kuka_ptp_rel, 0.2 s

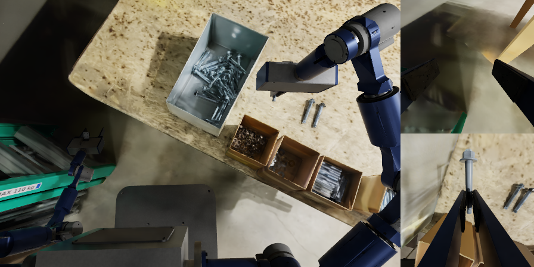R joints 29 52 1 -65 98 107 32, 519 -400 109, 18 1 -98, -7 -100 -2, 9. L joints -88 -100 85 -56 35 5 -23, 575 393 -522, 76 2 -66, 1 -100 -2, 86. Torso joints 349. Base. Camera 257 -180 735, 22 -1 -97, -2 -100 0

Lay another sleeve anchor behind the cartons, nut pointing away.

R: PTP_REL {A1 -2.58, A2 -8.13, A3 -9.77, A4 -2.72, A5 0.86, A6 -5.14, A7 8.84}
R: GRIP(0.0)
